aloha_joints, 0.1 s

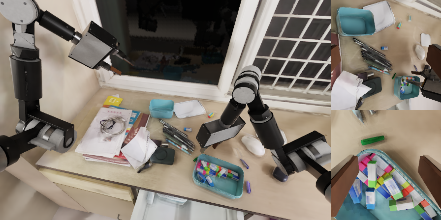R joints 155 -89 -123 -95 53 134 39, 478 -170 93, 8 10 -99, 38 -92 -7, 52. L joints -150 -99 109 -99 -48 112 -52, 667 151 340, 26 -66 -70, -22 -75 63, 74. Torso joints 474. Base. Camera 134 2 629, 72 0 -69, 0 -100 0
[-2.625, -1.733, 1.910, -1.723, -0.840, 1.946, -0.908, 1.00, 2.713, -1.546, -2.151, -1.656, 0.930, 2.346, 0.684, 0.70, 0.474, 0.000, 0.000, 0.000]

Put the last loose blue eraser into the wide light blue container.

[-2.625, -1.733, 1.910, -1.723, -0.840, 1.946, -0.908, 1.00, 2.731, -1.611, -2.110, -1.499, 0.761, 2.275, 0.712, 0.70, 0.474, 0.000, 0.000, 0.001]
